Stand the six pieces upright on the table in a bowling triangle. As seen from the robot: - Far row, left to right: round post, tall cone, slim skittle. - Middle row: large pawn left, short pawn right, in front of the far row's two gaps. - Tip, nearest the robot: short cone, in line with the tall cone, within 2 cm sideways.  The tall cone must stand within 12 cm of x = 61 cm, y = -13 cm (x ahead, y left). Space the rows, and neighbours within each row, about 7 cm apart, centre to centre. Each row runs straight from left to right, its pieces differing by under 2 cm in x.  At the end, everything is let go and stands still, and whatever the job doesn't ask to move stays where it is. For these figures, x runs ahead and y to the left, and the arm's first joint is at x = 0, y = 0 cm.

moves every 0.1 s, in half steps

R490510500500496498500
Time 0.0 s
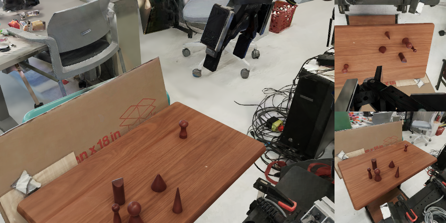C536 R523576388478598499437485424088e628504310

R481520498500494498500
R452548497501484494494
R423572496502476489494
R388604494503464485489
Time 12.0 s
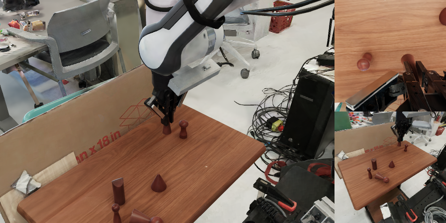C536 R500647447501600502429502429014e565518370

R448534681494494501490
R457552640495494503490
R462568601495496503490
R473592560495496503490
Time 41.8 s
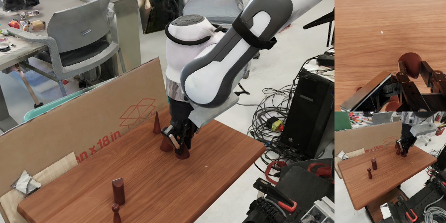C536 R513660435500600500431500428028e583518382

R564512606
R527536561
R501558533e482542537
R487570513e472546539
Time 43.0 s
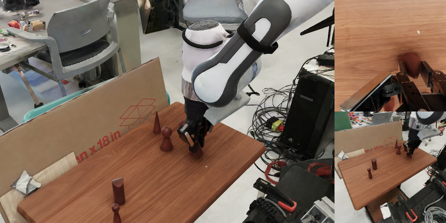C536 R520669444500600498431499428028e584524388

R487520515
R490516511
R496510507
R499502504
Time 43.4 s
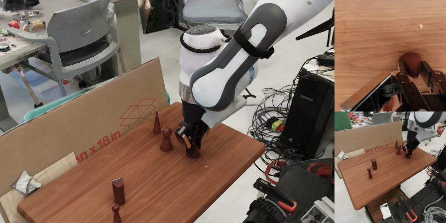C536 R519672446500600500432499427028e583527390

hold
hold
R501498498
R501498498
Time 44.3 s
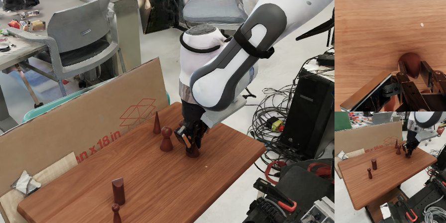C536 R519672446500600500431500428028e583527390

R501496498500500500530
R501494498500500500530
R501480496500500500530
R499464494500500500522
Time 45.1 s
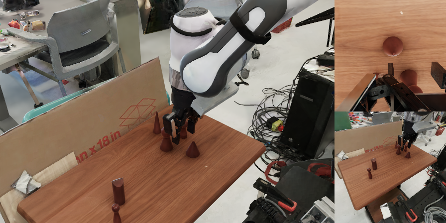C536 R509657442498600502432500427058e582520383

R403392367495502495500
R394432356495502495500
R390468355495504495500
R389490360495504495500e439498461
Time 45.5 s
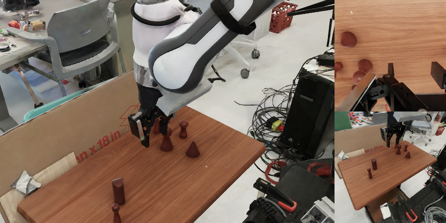C536 R491646423498600502432500427058e577515374

R394502371495504495500e438510471
R395508385495502495500
R416522415495502497500
R435538443493502497500
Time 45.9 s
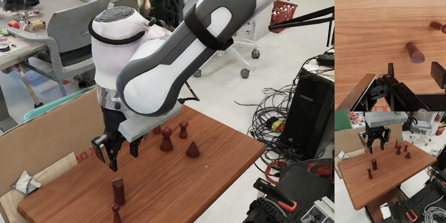C536 R475647404498600502432500427058e569516370

R466538477495502495500
R484530500495502495500
R494518510
R496508511
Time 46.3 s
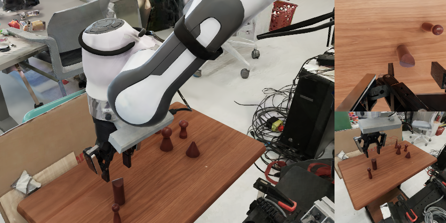C536 R472651402498600500431499428058e566518371

R498502509
R499500504
hold
hold
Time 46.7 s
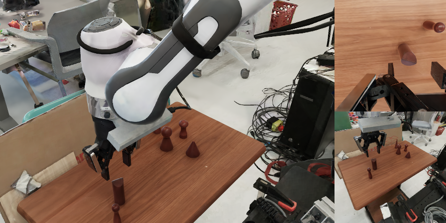C536 R472651403500600500431500428058e566519372

hold
hold
hold
hold
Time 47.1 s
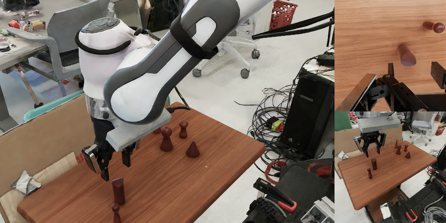C536 R472651403500600500431500428058e565520372

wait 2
R499518502
R497536503
R495564503
R491584504
R486580503
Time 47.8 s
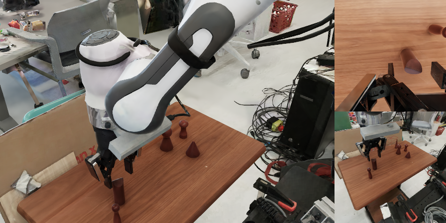C536 R473659403503600499432501427058e563523374

R484570504501504506500
R484546504501504506500
R484526504504504507500
R484512504504504507460
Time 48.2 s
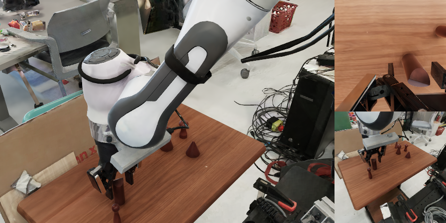C536 R473666403503600499433501426057e560528377

R486506503503506505460
R488502501503506505460
R488500501503506505460
R494478499503504505464
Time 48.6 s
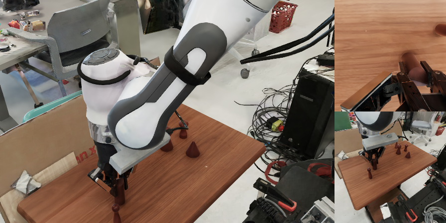C536 R472666403502600499432501426027e559528377

R500458498501504506473
R501434498501504506473
R503412495501504504473
R508426492
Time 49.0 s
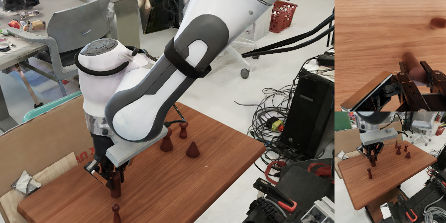C536 R470660404500600501432501427027e561525376

R516446488
R519470485
R521486485
R519492485
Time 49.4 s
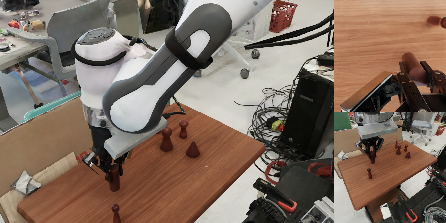C536 R470656404501600502432502427027e562523374

R517490486
R514488489
R509488494
R503492497
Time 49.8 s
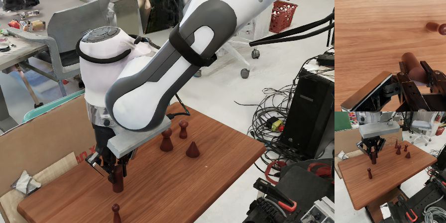C536 R472655403501600500431500428027e564521374

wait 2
R496504501
R494504501
R494504501
R494504501
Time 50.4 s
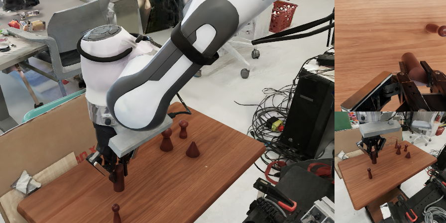C536 R473654402501600500431500428027e564521373

R494504501
R496504501
R496504501
R498504500
R498504500
R500504518
R505504538
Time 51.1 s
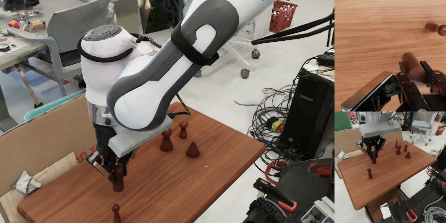C536 R473655403500600500431500428027e565521374

R512502587
R517502632
R521502670
R524504690
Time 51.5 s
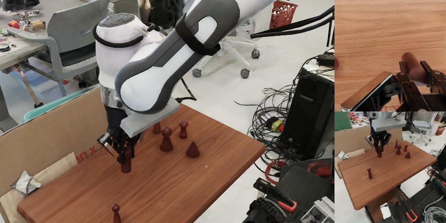C536 R476654421499600501431500428027e567524378

R525506693
R523506692
R514506665
R508508640
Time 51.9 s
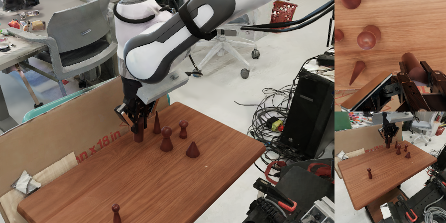C536 R482654449498600502431500428027e569531387

R500514588
R493518551e477544518
R492536520e474538512
R494550508
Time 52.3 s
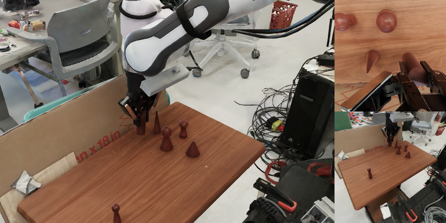C536 R482658457498600500431499428027e568538391

R495554503
R493556506
R492542510
R493528512
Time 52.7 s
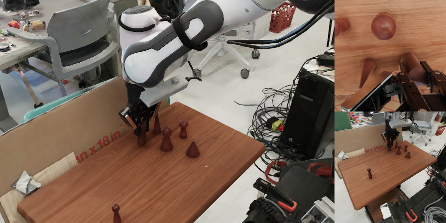C536 R482665456499600498431498428027e566542393

R493514514
R493504514
R493500514
R495500512
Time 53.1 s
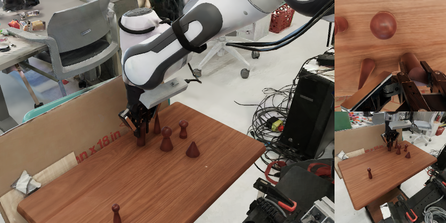C536 R482666456499600498431498428027e565543393

R496502511
R496502509
R499502506
R501502504
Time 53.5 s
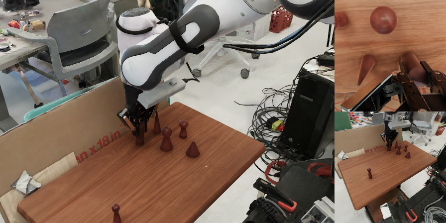C536 R481666457499600500431499427027e564543393

R505500503
R504500501
R506500501
R506500499
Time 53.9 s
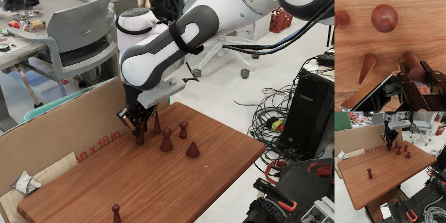C536 R481666458500600500431500427027e564544393

R505500497
R503500497
hold
hold
hold
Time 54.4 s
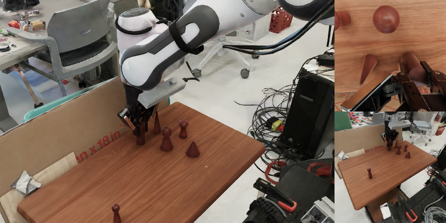C536 R482666458500600500431500427027e564544393

R501498498500502500528
R500496498500502500528
R500478498500502500528
R500462498500502500520
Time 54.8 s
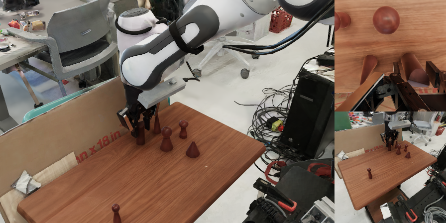C536 R482666458501600500431500427048e564543393

R498416492500502502511
R499376486
R497374445
R498390404
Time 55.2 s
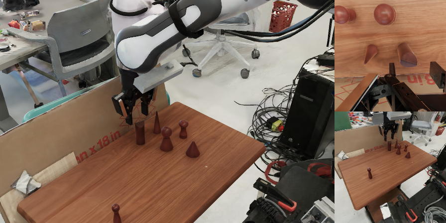C536 R479653457500600502431501427055e565537389

R499432346
R500466309
R500486288
R499492285
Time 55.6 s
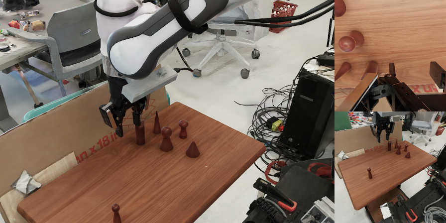C536 R475648432502600500432501427055e566526381

R499490287
R500486292e507420398
R501488303501504506495e504430403
R501492311501504506495
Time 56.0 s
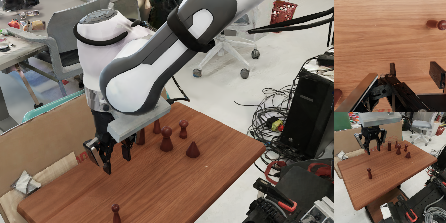C536 R472648401502600499432501426052e565518370

R504508353501504506500
R507522391501504506500
R509518442499504506500
R509510477499504506500
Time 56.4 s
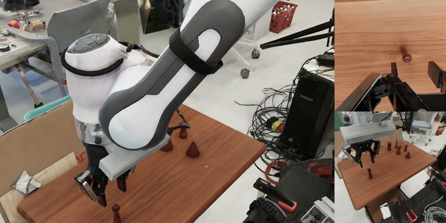C536 R472651384503600499432501427050e563516364

R506502499501504506500
R503496503502504508500
R500496500502504508500
R500494498501502506500
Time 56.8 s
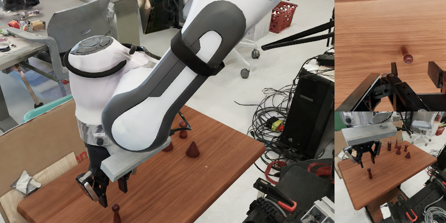C536 R472652385502600500431501427050e563516364

R503494497
R503492497
R503494497
R501496496
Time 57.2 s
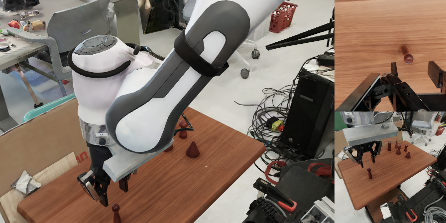C536 R473651385500600501431501427050e564515363

hold
hold
hold
hold
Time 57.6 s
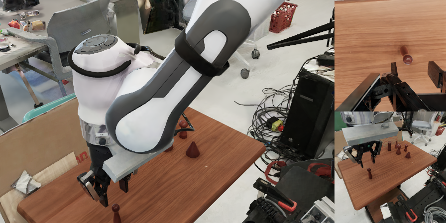C536 R473651384500600500431500428050e564514363

hold
R497518503
R493532504
R490556502
R488576503
R488574503
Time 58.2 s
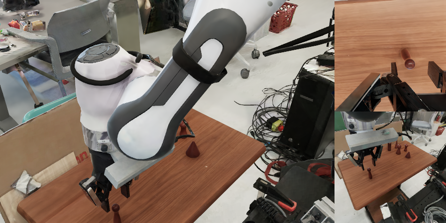C536 R474656384500600499430500428050e562516364

R487566505
R485548508
R482532510
R482522510502498501460
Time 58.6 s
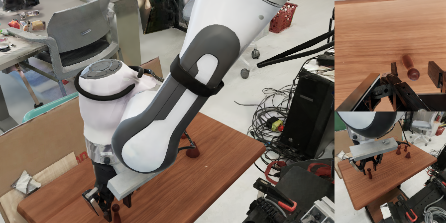C536 R474663384500600498430499428049e559519366

R482516510502498501460
R484514510502498501460
R486510510504498501463
R489488507504498501472
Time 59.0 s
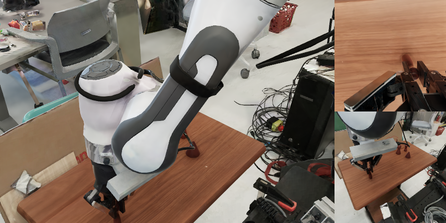C536 R473663384500600499430499428017e559519366

R495468505504498499482
R495420505502498500483
R499376502502498500483
R505360503501498498484
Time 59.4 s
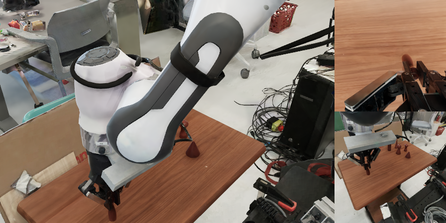C536 R471654384498600500430498429017e562516364

R513360503
R519404502501496496490
R522448499499494494490
R522484499499494494490
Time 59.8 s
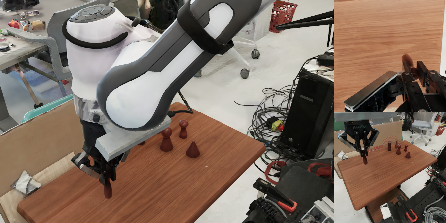C536 R471638385497600502429499429017e569509357

R518502500497494495490
R515504501497494495490
R511502502497494495490
R506500501497496497490
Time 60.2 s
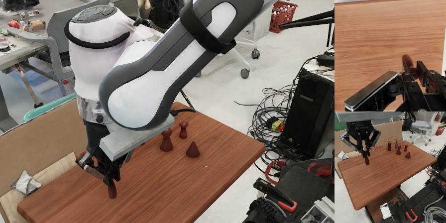C536 R473639385499600501430500428017e569509357

hold
hold
hold
R496500499
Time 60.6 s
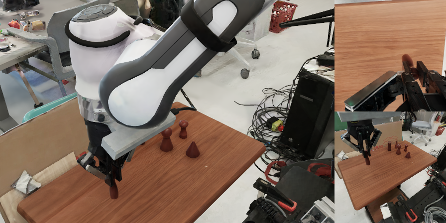C536 R473639384500600500431500428017e570509358

R496500501
R496500501
R496500501
R496500501
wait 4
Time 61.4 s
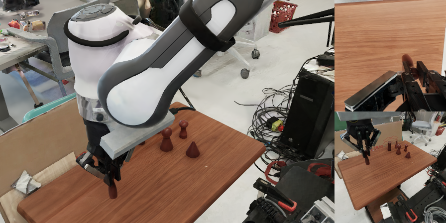C536 R473639384500600500431500428017e570509358

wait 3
R504488509
R507476519
R521478561
R536480598
R554486641
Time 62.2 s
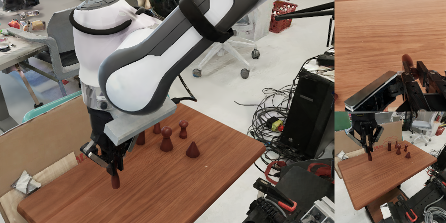C536 R475637393500600499431499428017e571509360

R564490666
R566494677
R562498676
R557502673
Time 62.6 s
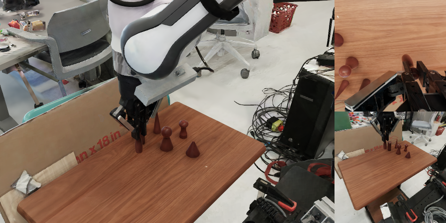C536 R486635419500600501430500428017e575511366

R553506672
R551506675
R550508677
R551508681
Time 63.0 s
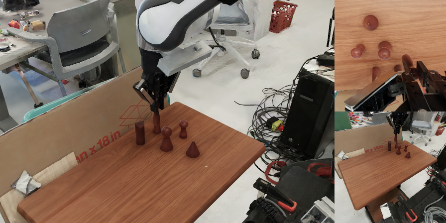C536 R495635445500600500430500428017e577516375

R549508684e489566577
R547508680e487574575
R543508675
R529524639
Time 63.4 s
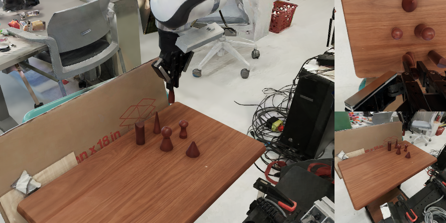C536 R505635470500600500430500428017e577524385

R518542611
R506576568
R497602540
R495616522
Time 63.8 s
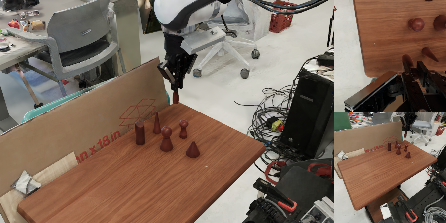C536 R507645479499600497430498428017e575534393

R492618518
R495598522508498498490
R495580524510498498490
R496550526512498497490
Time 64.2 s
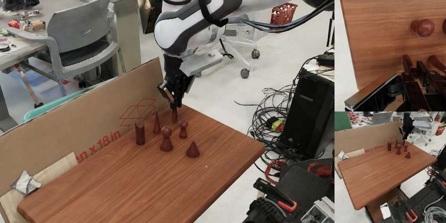C536 R507660478499600495430495429017e574541397

R498528525512498497490
R497512523512498497490
R499504523512498497490
R499502523512496497490
